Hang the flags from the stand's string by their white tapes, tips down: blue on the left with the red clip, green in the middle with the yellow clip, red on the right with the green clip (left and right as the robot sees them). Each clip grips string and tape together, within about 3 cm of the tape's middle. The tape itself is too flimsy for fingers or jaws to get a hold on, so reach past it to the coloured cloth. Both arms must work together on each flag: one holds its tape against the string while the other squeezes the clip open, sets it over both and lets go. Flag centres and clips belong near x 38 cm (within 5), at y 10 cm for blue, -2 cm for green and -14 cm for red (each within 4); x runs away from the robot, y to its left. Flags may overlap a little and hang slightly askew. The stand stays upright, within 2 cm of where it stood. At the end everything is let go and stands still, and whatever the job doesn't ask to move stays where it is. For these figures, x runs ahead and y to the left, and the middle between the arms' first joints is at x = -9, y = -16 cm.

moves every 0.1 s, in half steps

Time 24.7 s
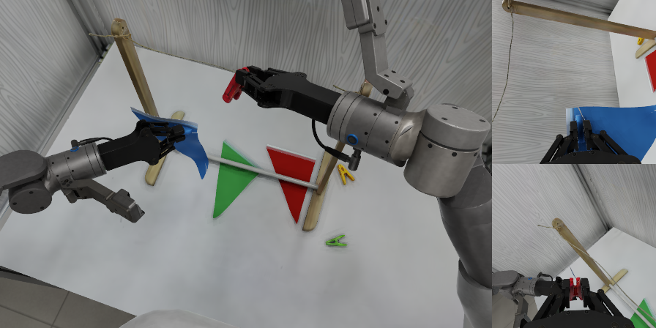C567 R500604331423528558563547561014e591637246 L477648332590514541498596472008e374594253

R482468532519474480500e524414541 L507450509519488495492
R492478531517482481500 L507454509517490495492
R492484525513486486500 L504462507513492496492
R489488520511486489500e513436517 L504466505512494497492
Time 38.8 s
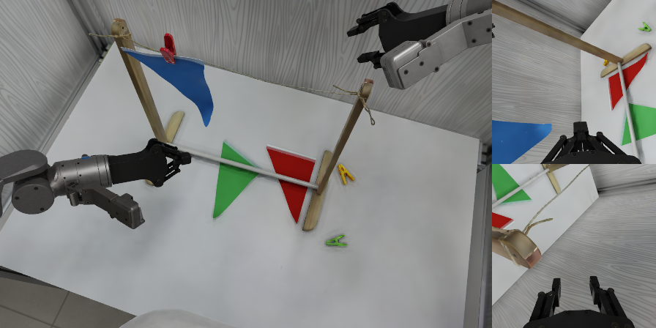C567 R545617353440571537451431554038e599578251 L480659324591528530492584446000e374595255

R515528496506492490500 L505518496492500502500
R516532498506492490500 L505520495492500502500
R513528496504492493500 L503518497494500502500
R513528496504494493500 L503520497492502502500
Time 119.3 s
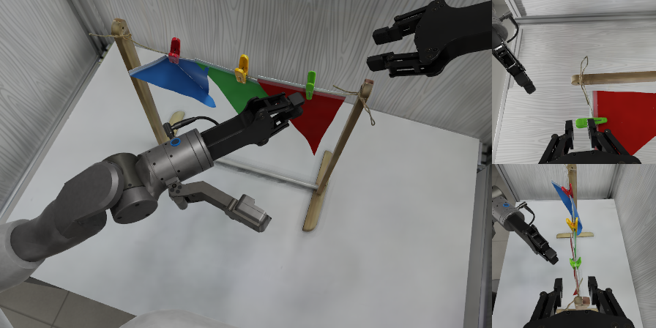C567 R540590328424560524530500595033e605564235 L524612323590495544506600499019e395644265

L501502496
hold
hold
hold
L487504499501502502487
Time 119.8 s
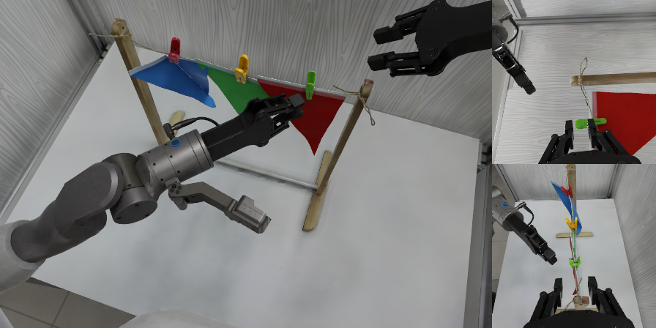C567 R540590328424560524530500595033e605564235 L524612323590495543506600499017e394644265

L477508500500502500487
L469508502500500500492
L469510500
L469508502e487504462
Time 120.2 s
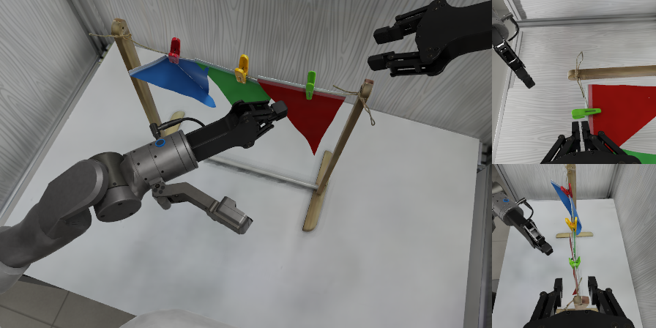C567 R540590328424560524530500595033e605564235 L518613323591495542505600500004e390642259

L469508500498500501500
L471508500
L469508502
L469508502500500500500e475476476
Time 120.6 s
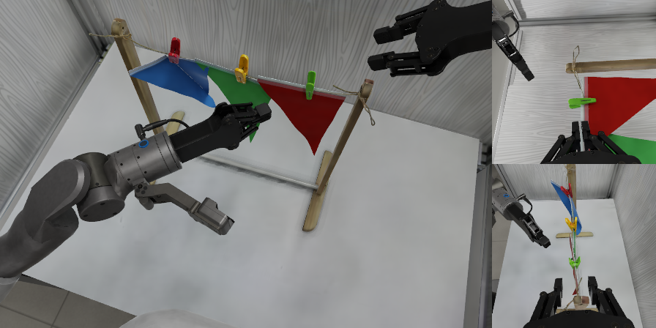C567 R540590328424560524530500595033e605564235 L513614323591495541505600499004e389644253

L469506502e471470479
L469510502
L469508502498502501500
L468510505
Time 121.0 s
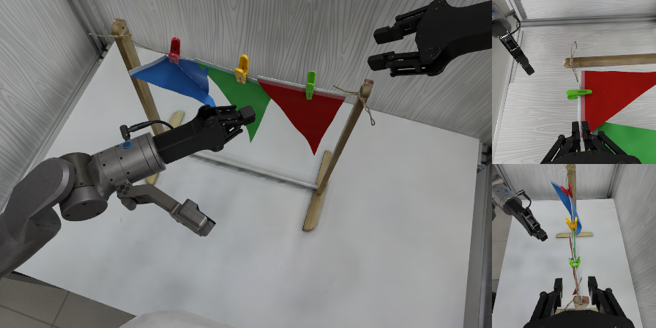C567 R540590328424560524530500595033e605564235 L507616322592496539505600499004e384639248

L471508506
L470506504
L468504505
L466504505
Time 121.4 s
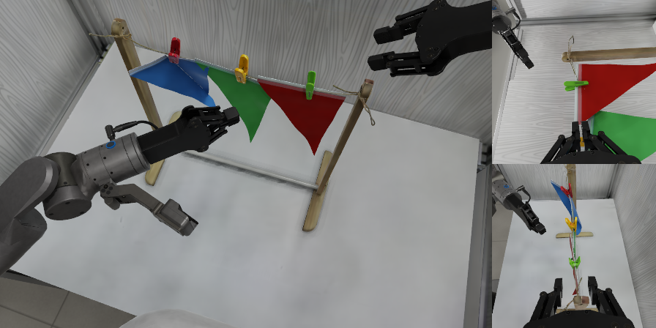C567 R540590328424560524530500595033e605564235 L501617323592496539505600499004e382638242

L467504507499496498500
L468504505
L468506505
L471504506
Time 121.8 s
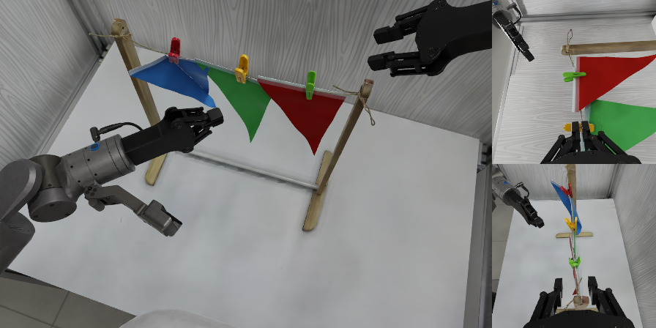C567 R540590328424560524530500595033e605564235 L496618323591496540505600499004e382638237

L469504507500496500500
L468502505
L468504505
L467504507498496499500
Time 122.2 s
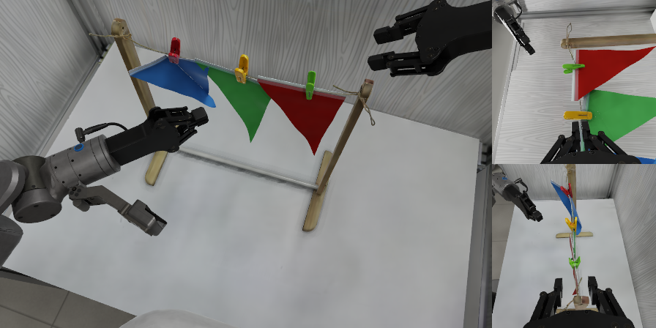C567 R540590328424560524530500595033e605564235 L491618323591495541505600500004e383638232

L467504507e509510473
L468504505
L469502507
L469504507500496500500
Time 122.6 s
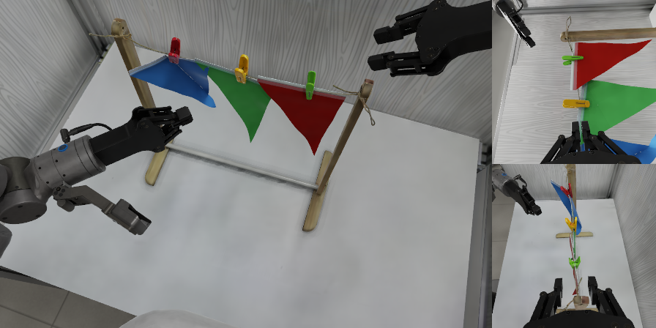C567 R540590328424560524530500595033e605564235 L485619324591495542506600499004e384639228

L467504509500492500500
L467504509500492500500
L469504509500494500500
L469504509500494500500
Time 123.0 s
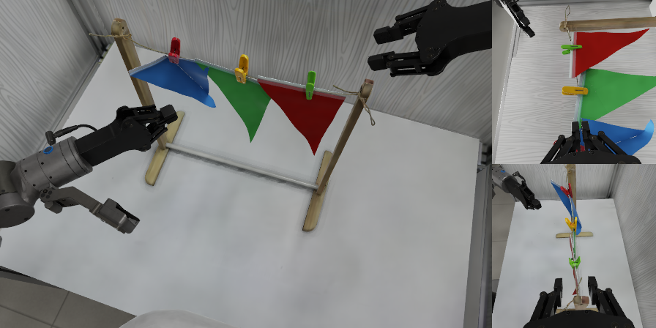C567 R540590328424560524530500595033e605564235 L478619326588495546506600500004e385640223

L469502509500494500500
L471502508498494501500
L481502507
L483502507500496500500
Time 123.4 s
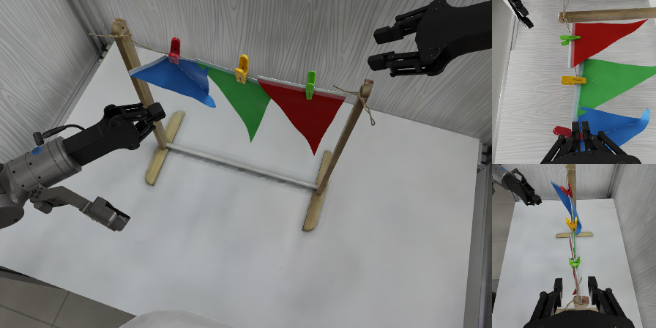C567 R540590328424560524530500595033e605564235 L474619327587496549505600499004e386640221

L481502507500494500500
L480502510500492500500
L484500509500494500500
L485500506500496500500
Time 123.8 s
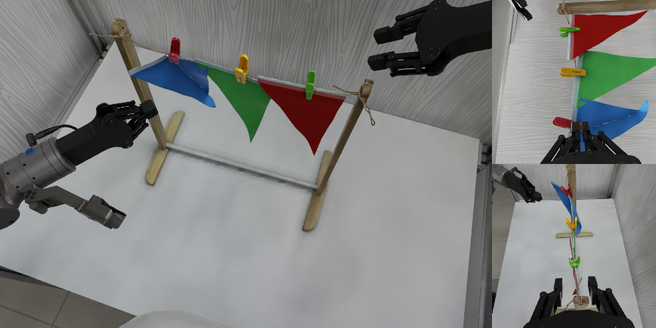C567 R540590328424560524530500595033e605564235 L471620328585496552505600500004e386640219

L485500506500496500500
L485502506499494498500
L487502506
L488500503
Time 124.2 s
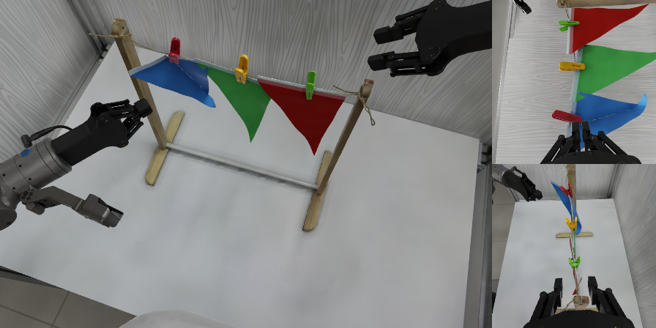C567 R540590328424560524530500595033e605564235 L468620329584496555505600500004e387641218

L489498505500496500500
L489498505
L490500503
L490500503500496500500
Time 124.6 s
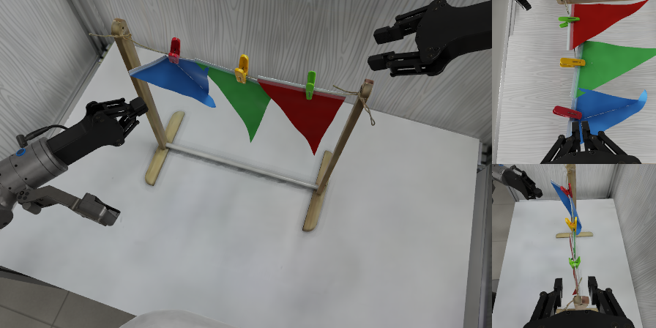C567 R540590328424560524530500595033e605564235 L467620330583496556505600500004e387640217

L489500505e509510493
L491500505
L491498505500498500500
L489500505500496500500
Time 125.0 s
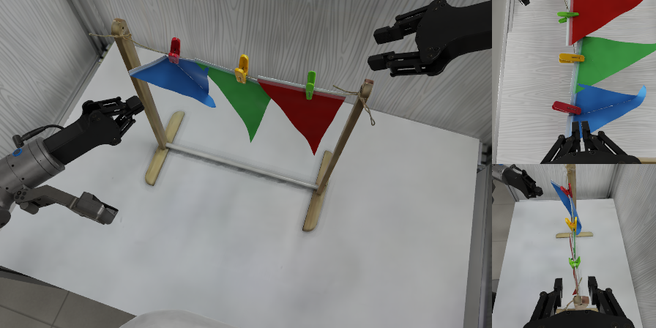C567 R540590328424560524530500595033e605564235 L465620330582496557505600500004e388642217

L489500505
L492500502
L496500501
hold
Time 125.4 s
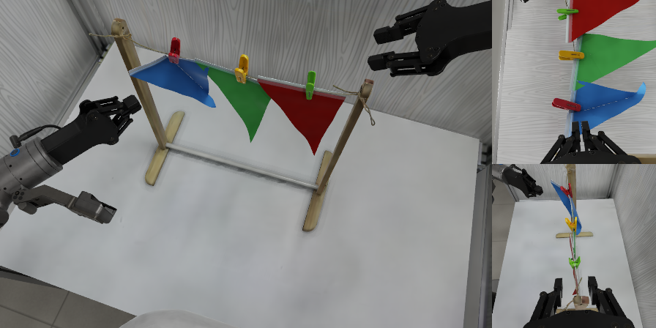C567 R540590328424560524530500595033e605564235 L464620331581496558505600500004e388642217

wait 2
L499500513
L503500524
L506500529
L506500523
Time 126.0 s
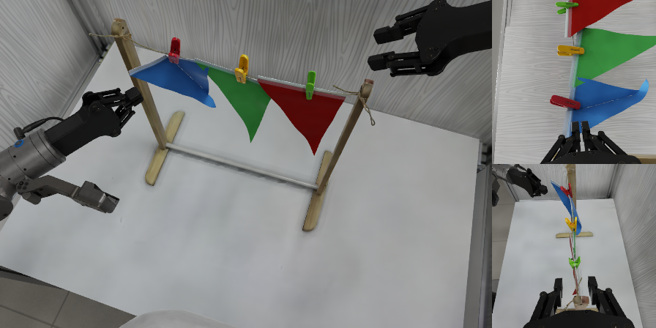C567 R540590328424560524530500595033e605564235 L464620335581496559505600500004e387642220

L505500524
L505500526
L505500526
L505500524
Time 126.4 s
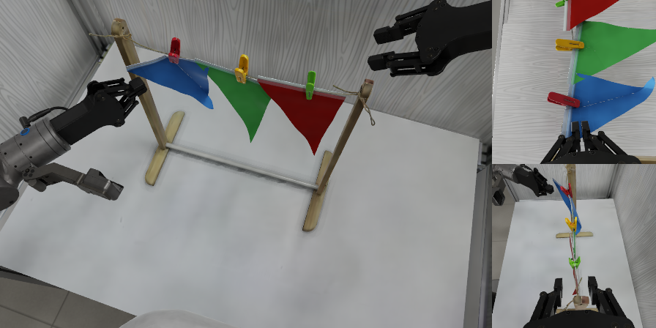C567 R540590328424560524530500595033e605564235 L465620339581496559505600500004e386641225

L504500522
L503500520
L505500517
L505500517
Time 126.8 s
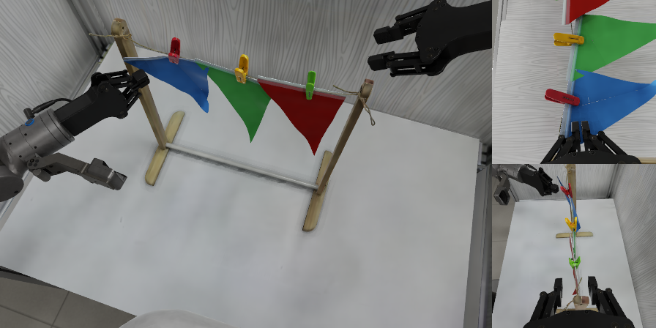C567 R540590328424560524530500595033e605564235 L466621344581496559505600500004e385641230

L504500515
L502500514e504506513
L501500512
L503500512
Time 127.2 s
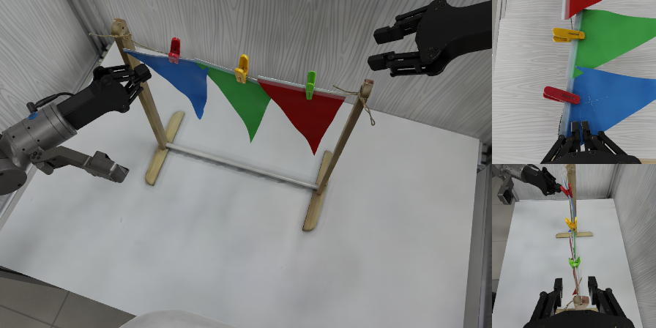C567 R540590328424560524530500595033e605564235 L466621346581496559505600500004e385642233

L503500510
L502500508
L502500508
L503500510
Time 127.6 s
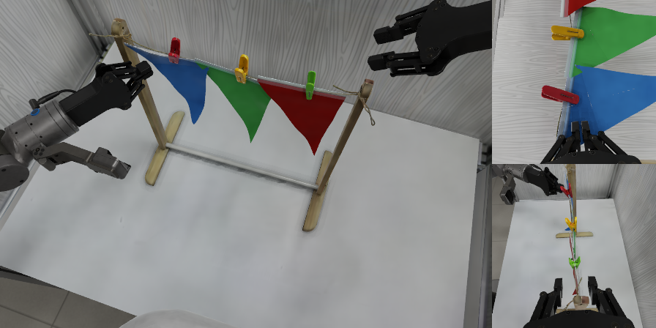C567 R540590328424560524530500595033e605564235 L467621348581496558505600500004e385641235

L501498510
L501498510
L503500510
L503500510
